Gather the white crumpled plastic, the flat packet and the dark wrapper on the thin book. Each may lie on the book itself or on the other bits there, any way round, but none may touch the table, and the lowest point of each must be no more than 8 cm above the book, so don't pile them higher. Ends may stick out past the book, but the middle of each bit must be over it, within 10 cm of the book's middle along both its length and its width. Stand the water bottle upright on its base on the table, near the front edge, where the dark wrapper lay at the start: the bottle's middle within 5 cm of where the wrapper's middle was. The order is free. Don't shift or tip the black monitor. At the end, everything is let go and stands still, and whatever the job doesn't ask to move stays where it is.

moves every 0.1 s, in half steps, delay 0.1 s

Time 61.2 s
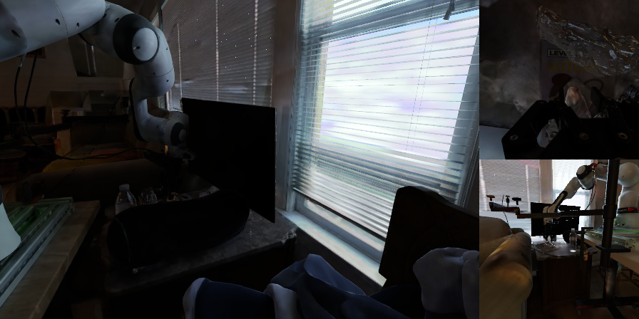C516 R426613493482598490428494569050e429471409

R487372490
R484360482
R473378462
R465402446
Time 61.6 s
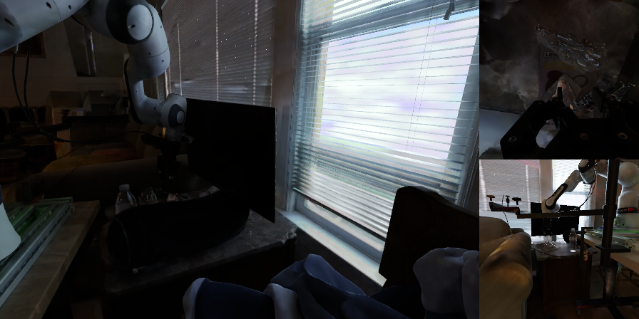C516 R423593495482598489427494568052e427459406

R465446443
R470478449
R479498463
R484506475501506502500
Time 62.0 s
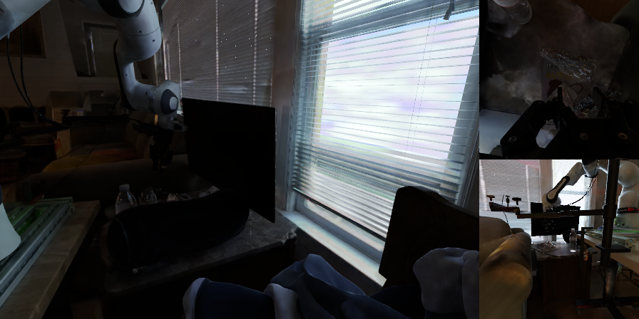C516 R419585489482598487426496567052e425450402

R486508483504506502500
R487506490506506500500
R489504493507506499500
R493502498507506499500
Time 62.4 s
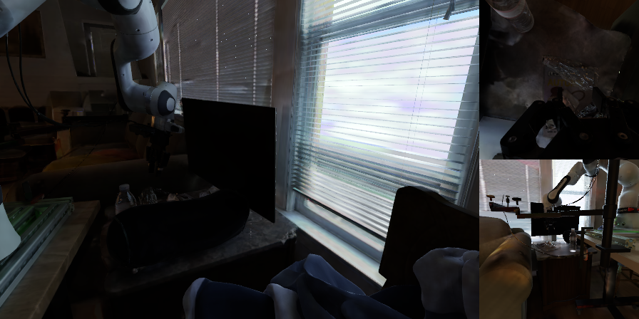C516 R416586485482597486426496568052e424448401

R498500501507506499500
R501498504507504499500
R501498504507504499500
R501500504507504499500
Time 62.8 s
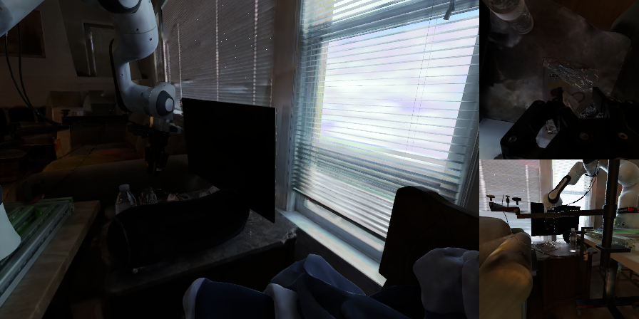C516 R416587485482597486427496568052e424448401

R500500503506504500500
hold
hold
hold
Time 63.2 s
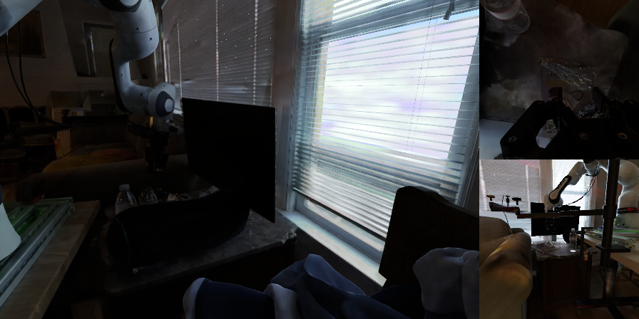C516 R415587485481598489428494569052e425447400

hold
hold
hold
hold
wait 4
